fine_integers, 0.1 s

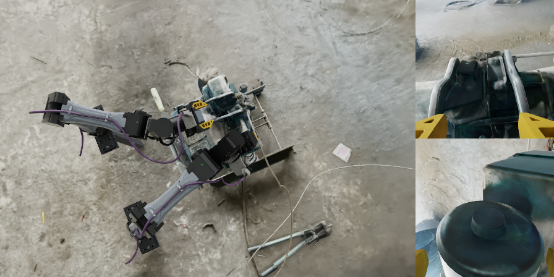R 506 -89 972, 64 6 -76, -76 0 -65, 84. L 432 45 1038, 98 -2 -22, -4 -99 -11, 47. Camera 356 -130 1962, 5 11 -99, 91 -41 0
50649,-8880,97217,-18154,17749,-6037,8389,43169,4532,103793,-24006,1523,-19306,4709

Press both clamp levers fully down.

47804,-9919,99463,-17976,17233,-5696,8922,42657,4650,100730,-23058,1981,-19846,4652
